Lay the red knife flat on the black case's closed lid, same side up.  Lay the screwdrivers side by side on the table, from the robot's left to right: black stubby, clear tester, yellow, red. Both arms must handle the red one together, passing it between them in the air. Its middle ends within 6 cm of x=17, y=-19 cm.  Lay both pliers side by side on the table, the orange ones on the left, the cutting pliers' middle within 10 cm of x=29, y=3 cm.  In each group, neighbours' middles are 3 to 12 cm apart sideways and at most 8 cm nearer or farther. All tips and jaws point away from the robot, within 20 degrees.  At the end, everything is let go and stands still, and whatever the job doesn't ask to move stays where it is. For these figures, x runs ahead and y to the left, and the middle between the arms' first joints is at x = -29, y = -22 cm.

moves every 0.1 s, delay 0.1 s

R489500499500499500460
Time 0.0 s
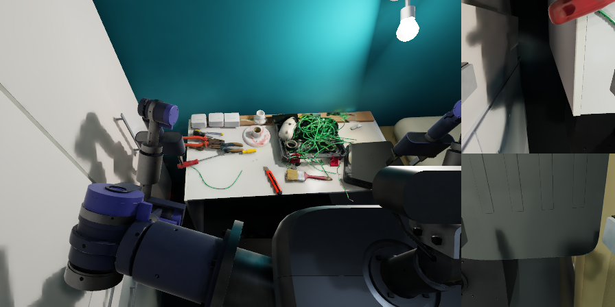C556 R674710381497600501600503499090e682696324 L442710382501600502600499499090e435696325

R477499498500498500460
R457500498500496500466
R441500497500495500484
R433500496500494501493
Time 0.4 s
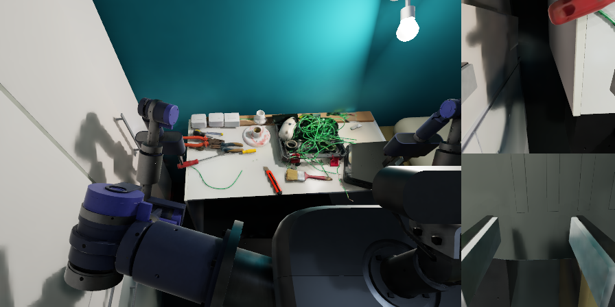C556 R662710381499600501600501503043e675696325 L442710382501600502600499499090e435696325

R430500496500493501500e462500505
R429500496500493500500e461498505
R430500497500493500500
R429500497500494500500
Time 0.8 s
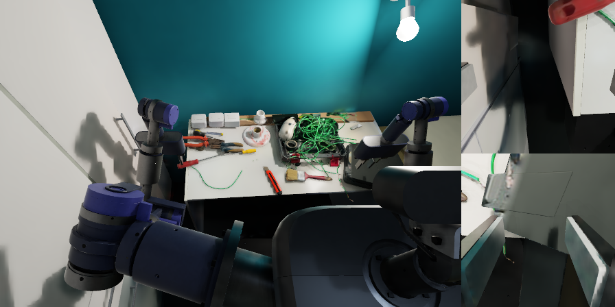C556 R633711379499600500599501512039e658696327 L442710382501600502600499499090e435696325

R429499496500494500500
R430499496500493501500
R430499496500493501500
R430499496500494500500
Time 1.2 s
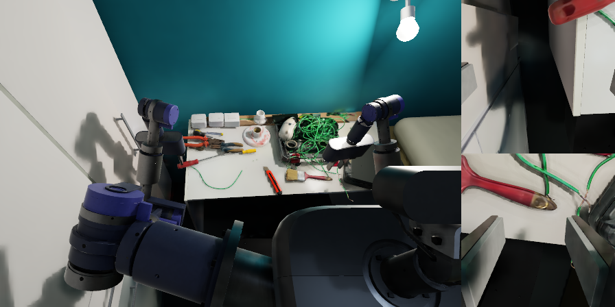C556 R604712378500600500598500521039e640693327 L442710382501600502600499499090e435696325

R429499495500494500500
R429499495500493501500
R429498495500493501500e466478506
R431499496500494500500e469476509
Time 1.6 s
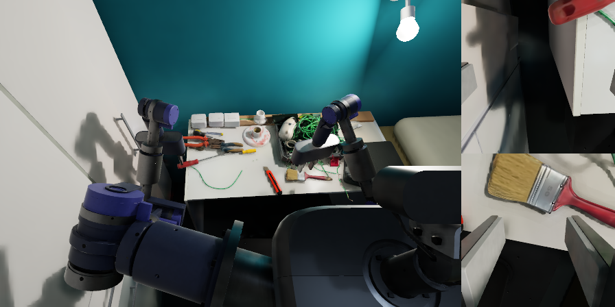C556 R575713377500600500596500529039e622686327 L442710382501600502600499499090e435696325

R433501497501493500500
R452508496500495501500
R472514496
R488509498e501498505
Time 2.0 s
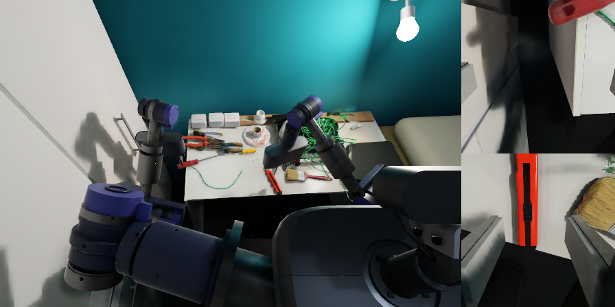C556 R551716376500600501593500537039e611678329 L442710382501600502600499499090e435696325

R496500499e505499508
R499498500
R499498499
R499498499
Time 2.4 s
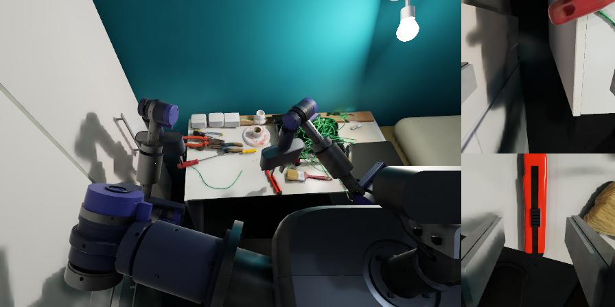C556 R550718376500600500593500537039e612678330 L442710382501600502600499499090e435696325

R498498499
R499499499
hold
R500510499
R500520498
R500527498
R500530499500501499500e513509502
R501524499e513506506
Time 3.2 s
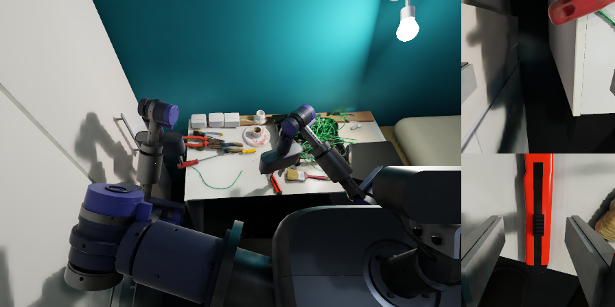C556 R549724375499600500593500537039e613680328 L442710382501600502600499499090e435696325

R502516501
R500511500
R500511499
R500506500500500501461e507502504
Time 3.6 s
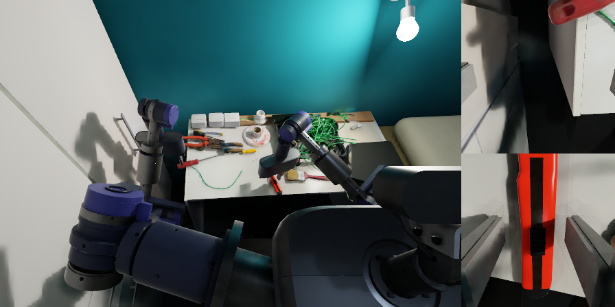C556 R549732375500600500593499536039e617682329 L442710382501600502600499499090e435696325

R500502500500500500461e506501506
R501500501500500500476
R500500501500500500476
R500500500500500500476
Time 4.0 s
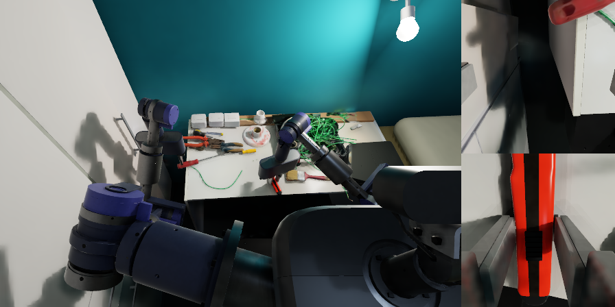C556 R550734375500600500593500536025e618682330 L442710382501600502600499499090e435696325

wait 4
R500487500
R500474500
R501457501
R501444501
R522455504e512492521
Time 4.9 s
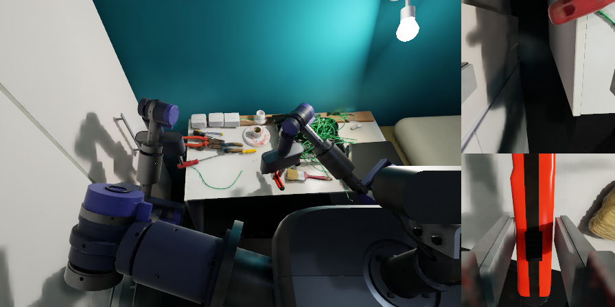C556 R551724375501600500593499536025e617679333 L442710382501600502600499499090e435696325

R545472506e531505519
R561489509
R563497508
R565501509
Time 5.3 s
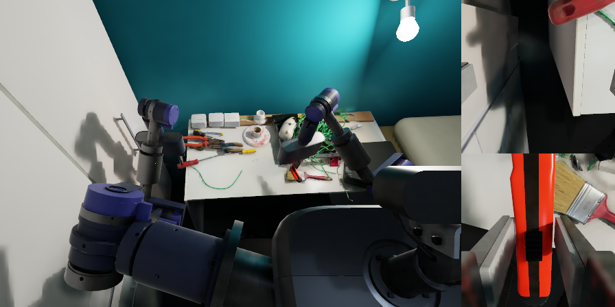C556 R568710377500600501593500536025e628680340 L442710382501600502600499499090e435696325

R563501509
R565501508
R565500508
R564500508
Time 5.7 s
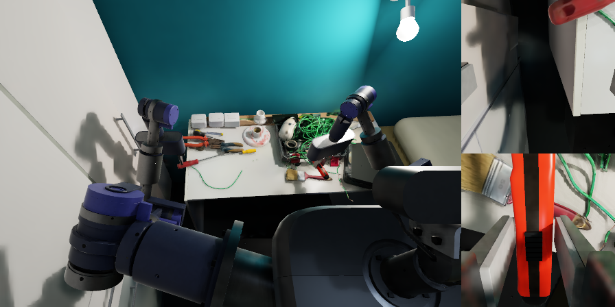C556 R595710381500600500593500536025e648686341 L442710382501600502600499499090e435696325

R564500508
R565500509
R565500508
R565500508
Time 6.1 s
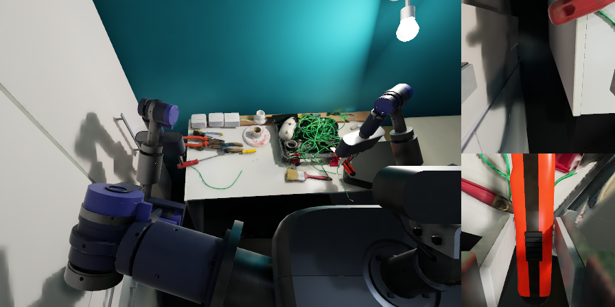C556 R622710384500600500593500536025e669688340 L442710382501600502600499499090e435696325

R565500508
R564500508
R562501507
R544507505
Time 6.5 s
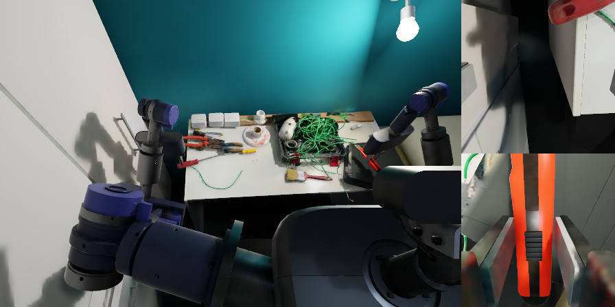C556 R649710387500600500593500536025e688687337 L442710382501600502600499499090e435696325

R527513503
R511509501
R503502500
hold
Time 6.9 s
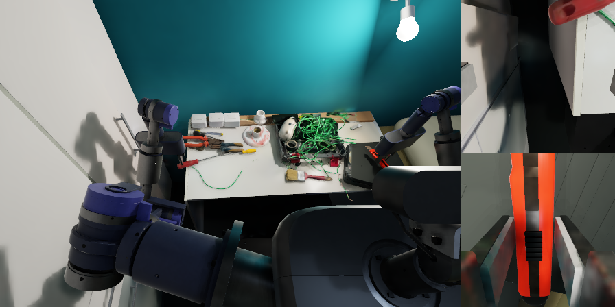C556 R659713388500600499594500535025e697687333 L442710382501600502600499499090e435696325

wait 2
R500511500
R500522500
R501521499
R501516499
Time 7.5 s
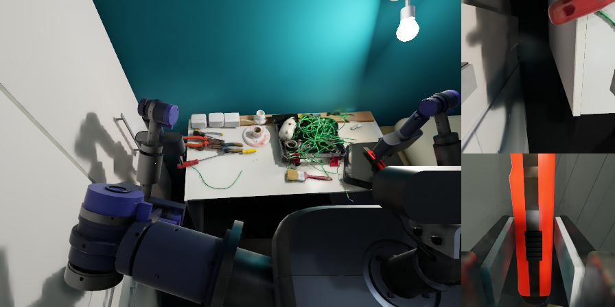C556 R659718389500600500594500535025e698688330 L442710382501600502600499499090e435696325

R500508500500500500514
R500502500500500500513
R500500500500500500508
hold
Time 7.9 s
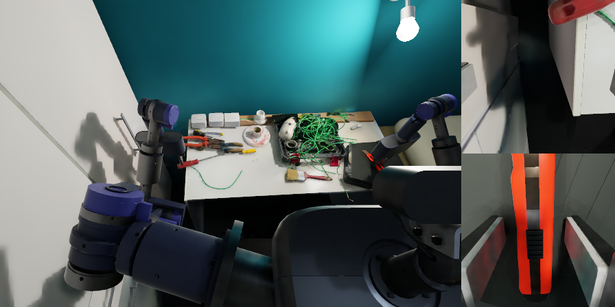C556 R659721389500600500594500535039e698689329 L442710382501600502600499499090e435696325

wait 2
R500485500
R500470500
R500467501
R500469501
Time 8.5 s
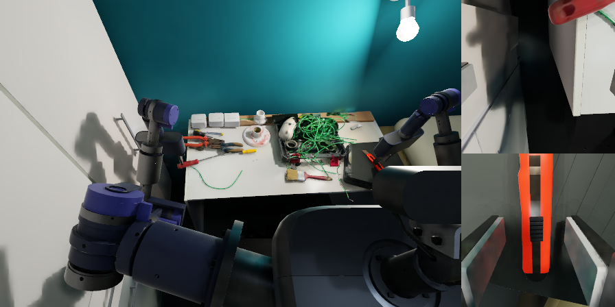C556 R659714388500600500593500536039e697687332 L442710382501600502600499499090e435696325

R500482501
R499495500
hold
hold
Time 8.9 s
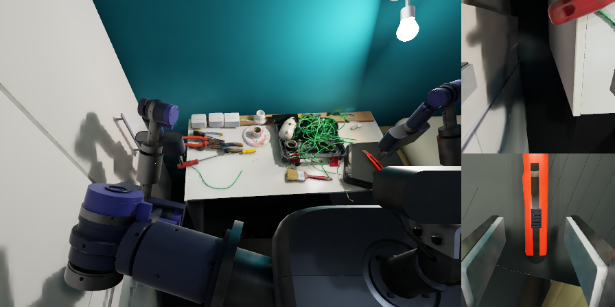C556 R659707389500600500593500536039e696685336 L442710382501600502600499499090e435696325

L505500503500505500460
L510501506500510500460
L518502511500518500460
L524502515500524500474
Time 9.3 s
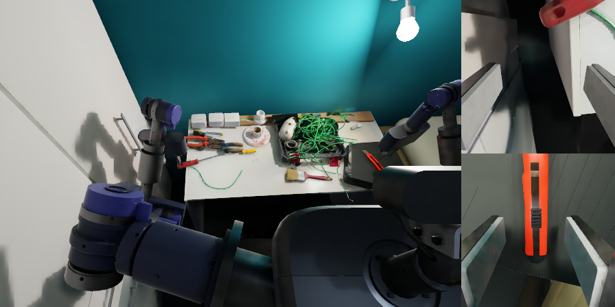C556 R659707389500600500593500536039e696685336 L444710383501600502600499492055e435696326

L526502516500527501488
L527502517500528501500
L528502518499528501500
L529502518500529500500
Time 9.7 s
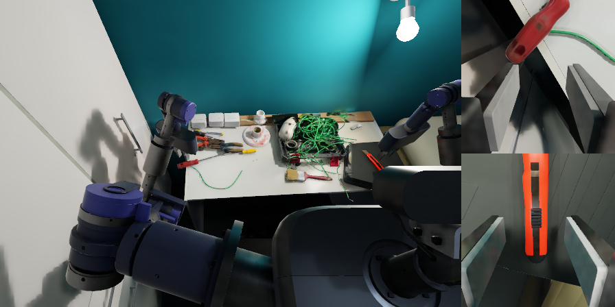C556 R659707389500600500593500536039e696685336 L456711390501600501586500449031e434692332

L529502518500529500500
L528503517500528501500
L527505517500527501500
L525507516500525500500
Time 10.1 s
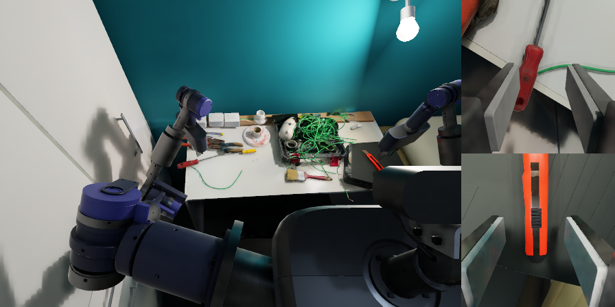C556 R659707389500600500593500536039e696685336 L467712397500600500560500420031e435688338

L517511511500517500500
L511515507500510500500
L505510503500505500500
L501503500
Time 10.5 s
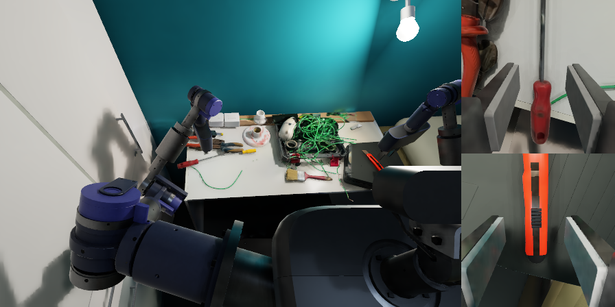C556 R659707389500600500593500536039e696685336 L475717403500600500536500407031e435685342

hold
hold
L499513500
L498526500
L498532499
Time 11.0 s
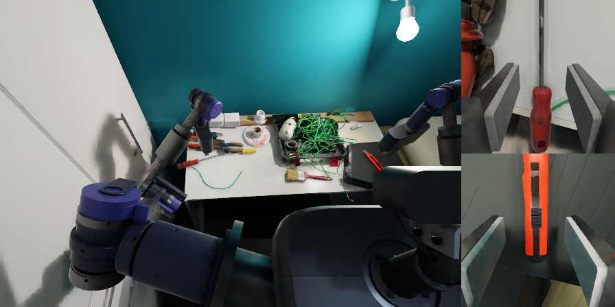C556 R659707389500600500593500536039e696685336 L475719403501600500535500406031e435686341

L499532499
L500525499
L500517499
L500509500
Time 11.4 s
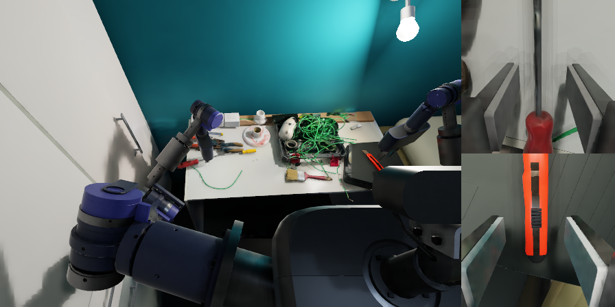C556 R659707389500600500593500536039e696685336 L475733402500600500535500406031e433689336

L500505500
L500502500500499500470
L500501500500499500470
L500500500500500500488
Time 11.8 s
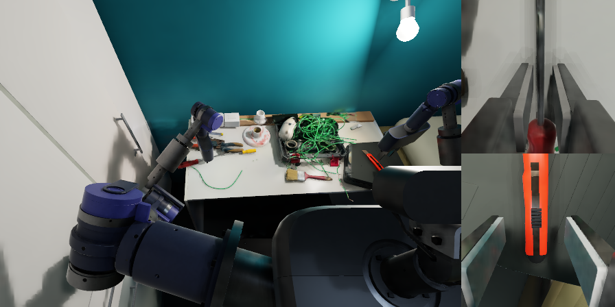C556 R659707389500600500593500536039e696685336 L475734403500600500535500406010e433689335

L500500500500500500495
L499500500500500500495
L500500500500500500495
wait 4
R490500500500501501509 L501491497
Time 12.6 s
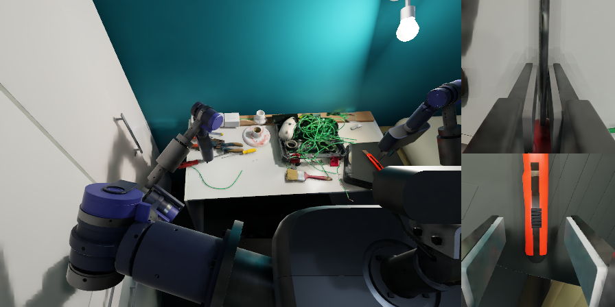C556 R659707389500600500593500536039e695685336 L475734403500600500535500406007e433689335

R479499499499502502509 L501481494
R460499496498503505500 L507463496499497500495
R445498495498504507500 L512449500498494499495
R436497495498505509500 L531464501494484496495
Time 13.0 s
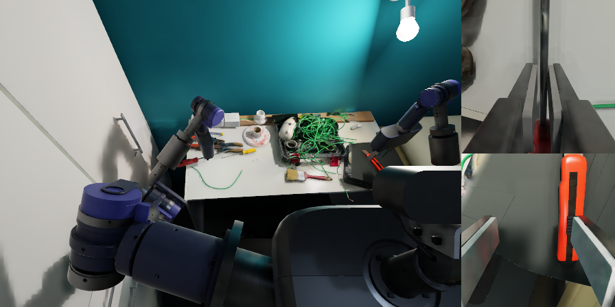C556 R647707388495600499595506531047e687687338 L476724401500600499539499408007e437688338

R433497495497505509500 L547485500490474494495
R432498494497505509500 L554494500489472491495
R434497494498505509500 L554496500490472490495
R433497494499505509500 L553496500491471489495
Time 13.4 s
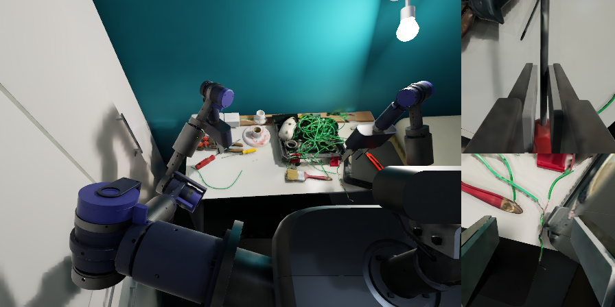C556 R619706385482598496596519523047e668689339 L495717401513598487569482430007e453685344

R432497494499505509500 L553496499492471489495
R432497494498505509500 L553497499494472488495
R433497494498505509500 L553498500495472487495
R433497494499505509500 L549498499496473487495e516513477
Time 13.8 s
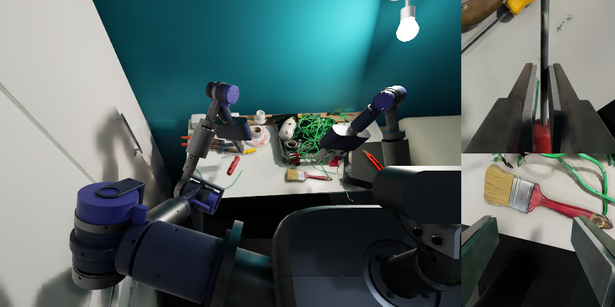C556 R591705383468595496594532514047e649690335 L517715401536593488587462469007e467686339

R433497494499505509500 L547498499498475488495e510514474
R433497494499505509500 L533499499499483491495
R433497494499505509500 L521500499500490494495
R440498494500505508500 L509500500500495498495
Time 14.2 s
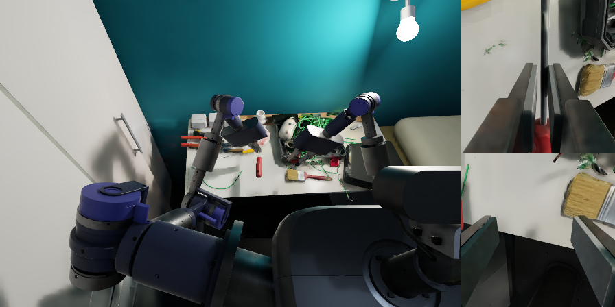C556 R563704381456590498589544506047e634690329 L534715401552586499586448497007e472691331

R445498494500505507500 L502500499e483502504
R462498496500503505500 Le477501508
R479499497500501503500e501499503
R491500499e507500506
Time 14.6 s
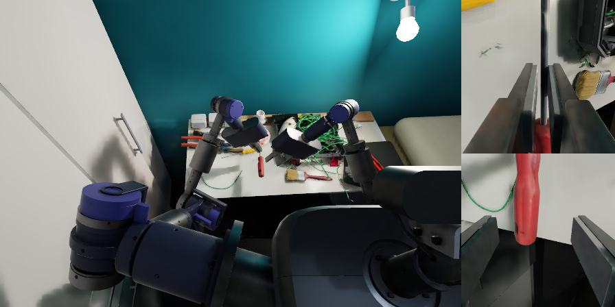C556 R543703379448585500585552501047e624688324 L534715401552585501585448500007e469692331

hold
hold
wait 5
R493509501
R487519502
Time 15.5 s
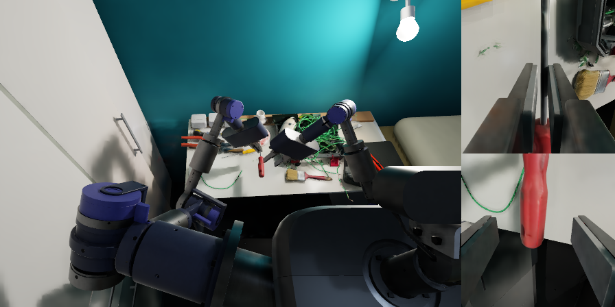C556 R541704379447585500585553500047e626689325 L535715401552585500585448500007e469692331

R486520501
R487519501e507502503
R489517500e509502505
R492515501
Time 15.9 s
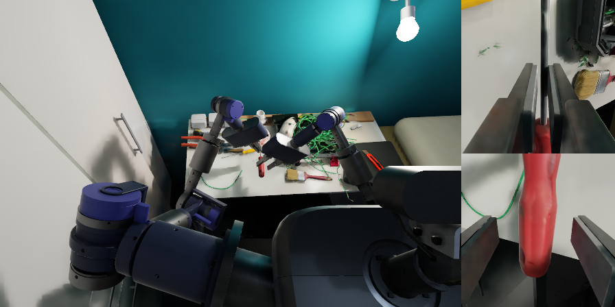C556 R535712379447585500585553501047e627689325 L535715401552585500585448500007e469692331

R495508500500500500460
R499502500500500500460
R500500500500500500471
R500500500500500500473
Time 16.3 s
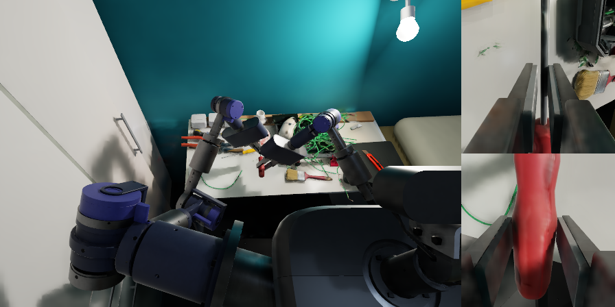C556 R534715380447585500585553499028e628690325 L535715401552585500585448500007e469692331

R500500500500500500473
R500500500500500500473
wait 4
L500500500500500500524
L501500500500500500524
L500500500500500500512
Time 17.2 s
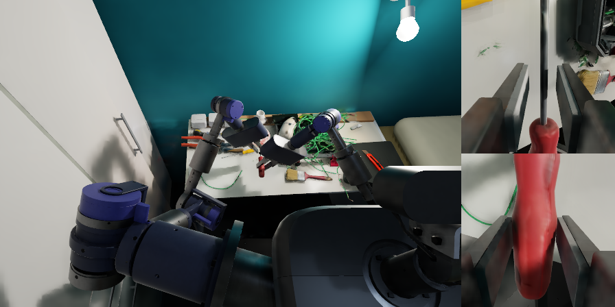C556 R534715380447585500585553500028e628690325 L535715401552585500585448500024e469692331

hold
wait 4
L492489501500497500500
L484477501500495501500
R507503497500500494490 L482482505499484505507
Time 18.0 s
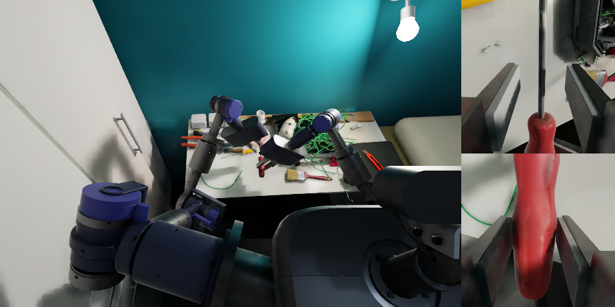C556 R534715380447585500585553500028e628689326 L533712401552585502585448502030e468692331

R514505495500500489490e504494516 L482491508499473509507e494501499
R525507493501500481490e502488522 L485498507498470510500e495501499
R534510491501499474490 L485503508497470510500
R534512490500499474490 L487504508495470509500
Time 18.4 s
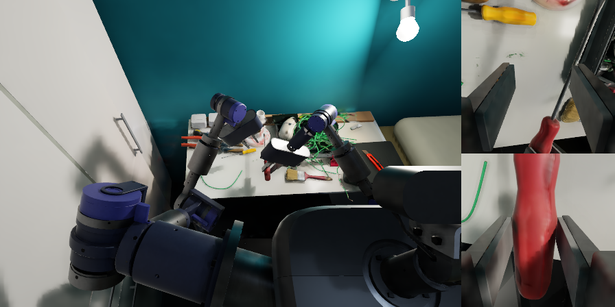C556 R542718377467594500594533500028e628687331 L526707405538591517582458538037e468691331

R534513490500500474490 L489504507495470509500
R523517493500500482490 L489503508494470508500e506491511
R512519497501500490490 L489504507493470507500e503488516
R505512499500500496490e504499505 L488504508492470506500
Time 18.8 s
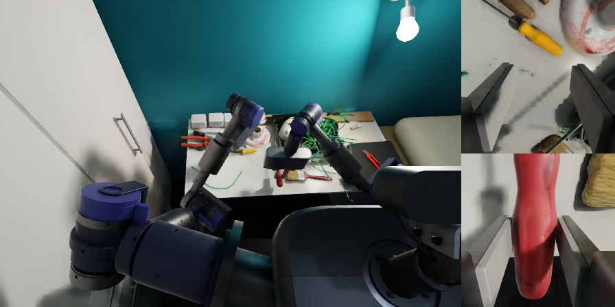C556 R554724374498600500600502500027e624682335 L521710407517596521560473576037e474689333

R501503499e505498507 L489504508491470505500
L490503507491470504500
L490502507491470503500e504484519
L491503506491472501500e498485521
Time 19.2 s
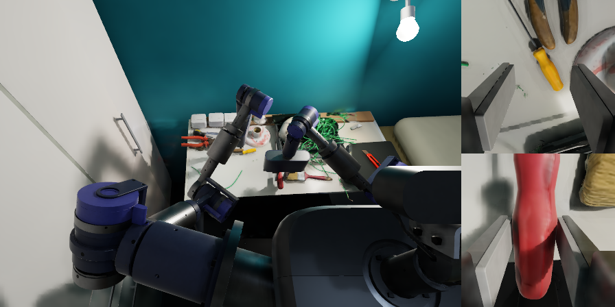C556 R555726373500600500600500501027e625682336 L516712411502599512519488597037e479683339

L490503507491475500500
L494502505494483500500
Re504498506 L496500503497490500500
Re504498506 L498500501498495500500e493497506
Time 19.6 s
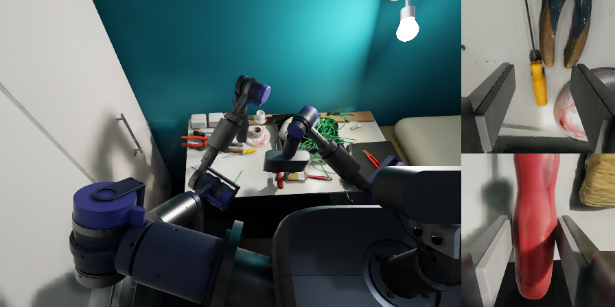C556 R555726373500600500600500501027e625682336 L513713413500600502488498599037e479678345

Le492499505
hold
hold
hold
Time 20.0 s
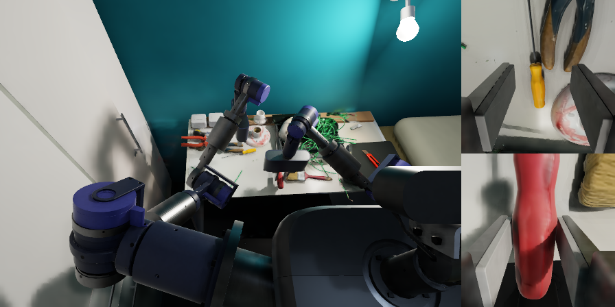C556 R555726373500600500600500500027e625681338 L512713413500600501485499599037e478677346

R500511500
R500522500
R501521500
R501515500
R500508500500500500514
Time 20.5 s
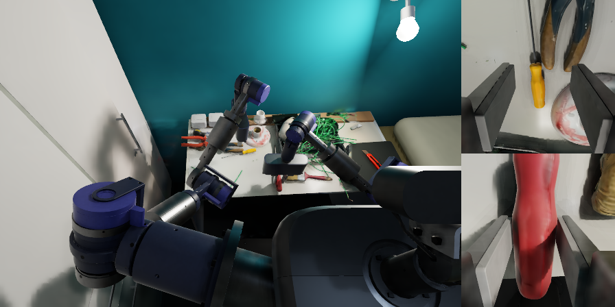C556 R554732373500600500600500500027e627683336 L512713413500600501485499599037e478677346

R500502500500500500512
R500500500500500500507
hold
hold
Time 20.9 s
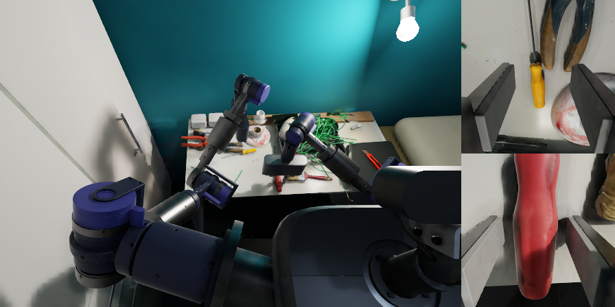C556 R554734373500600500600500500040e627683336 L512713413500600501485499599037e478677346

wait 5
R500487499
R500473500
R515464503
R529459505 Le489500504
R547470508 L514505500e494498504
